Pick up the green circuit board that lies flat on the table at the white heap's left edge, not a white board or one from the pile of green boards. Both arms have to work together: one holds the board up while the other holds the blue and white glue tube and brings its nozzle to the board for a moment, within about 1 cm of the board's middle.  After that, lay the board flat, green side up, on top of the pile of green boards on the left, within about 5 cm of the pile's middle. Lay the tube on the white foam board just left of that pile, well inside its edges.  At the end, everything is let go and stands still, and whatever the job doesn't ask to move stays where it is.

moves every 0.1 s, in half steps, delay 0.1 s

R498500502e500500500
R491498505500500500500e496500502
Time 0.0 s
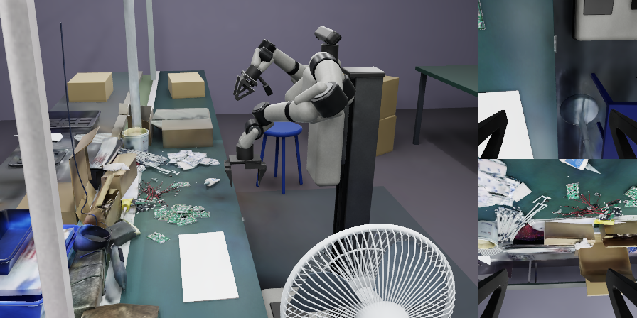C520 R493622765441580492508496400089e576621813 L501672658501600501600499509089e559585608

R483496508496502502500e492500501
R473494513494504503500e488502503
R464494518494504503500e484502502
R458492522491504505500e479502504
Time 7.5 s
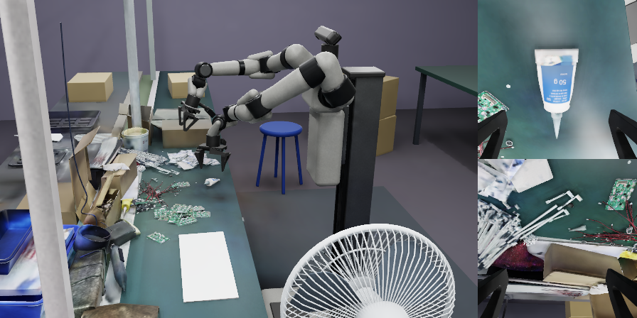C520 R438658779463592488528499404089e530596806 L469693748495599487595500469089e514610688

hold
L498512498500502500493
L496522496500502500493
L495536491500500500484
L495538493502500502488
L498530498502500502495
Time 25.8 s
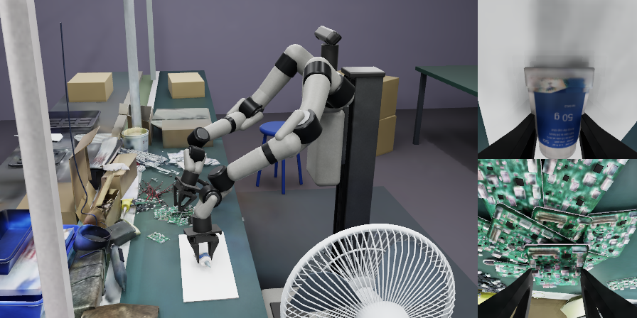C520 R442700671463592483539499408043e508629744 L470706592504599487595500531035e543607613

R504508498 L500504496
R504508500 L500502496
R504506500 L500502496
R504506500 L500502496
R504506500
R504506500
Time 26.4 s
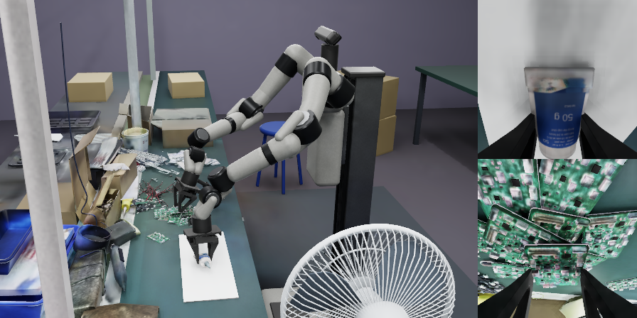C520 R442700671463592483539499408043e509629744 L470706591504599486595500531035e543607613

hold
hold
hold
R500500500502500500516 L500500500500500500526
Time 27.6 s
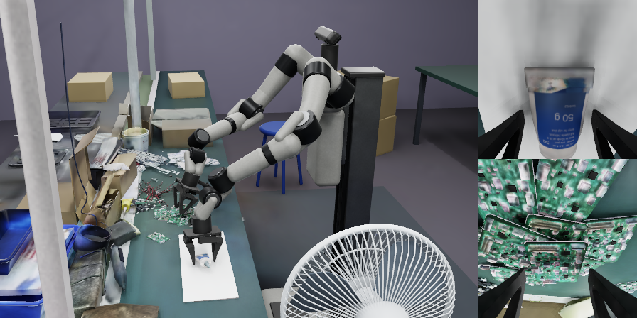C520 R443701671464592484539500408057e509629744 L470706591504599486595501530059e543606613

R508422499 L502426502
R507404507 L496396500
R501414510 L494404497
R497434510 L498428498
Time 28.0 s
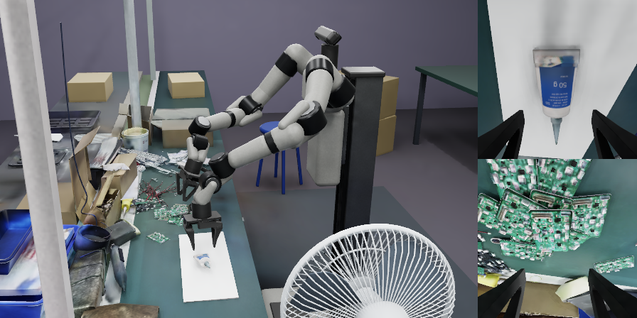C520 R446686670464592484540500408057e508627749 L470692593503599486596501529059e546599611

R499470510 L506468501
R497488506 L508492503
R496494504 L508502503
R498494502 L506500503
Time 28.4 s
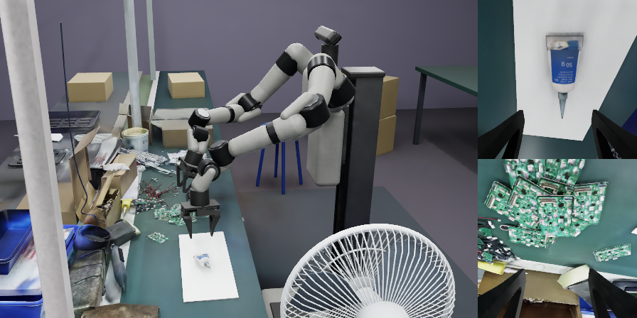C520 R446681671464592484540500408057e507626751 L469685592502599485596502530059e548594610

R498494502 L506500503
R498494502 L506500503
R498494500 L506500501
R498496500
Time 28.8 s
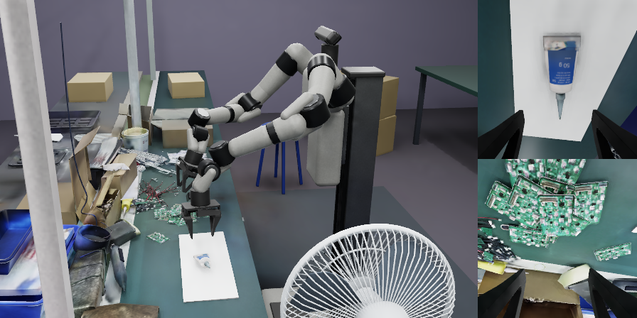C520 R446681671464592484540500408057e507626751 L469685592503599486595501530059e548594610

hold
hold
hold
hold
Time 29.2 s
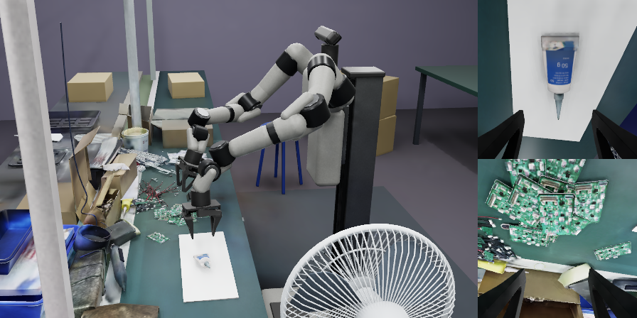C520 R446681671464592484540500408057e507626751 L470685592503599486595501530059e548594610

hold
hold
hold
hold
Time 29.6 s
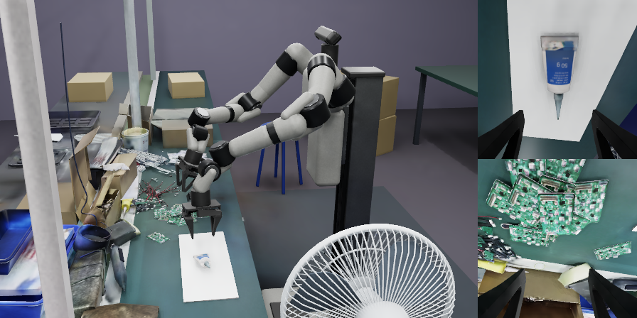C520 R446681671464592484540500408057e507626751 L470685592504599486595501530059e548594610

hold
hold
hold
hold
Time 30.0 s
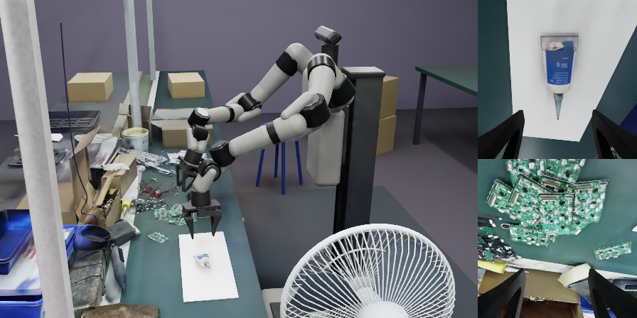C520 R446681671464592484540500408057e507626751 L470685592504599486595501530059e548594610

done
